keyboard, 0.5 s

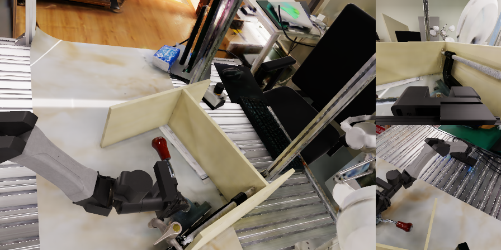R 250 723 431, 95 7 31, 31 0 -95, 11. Camera 765, 25 68 69, 94 -34 0

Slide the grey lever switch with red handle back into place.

> s1 x11
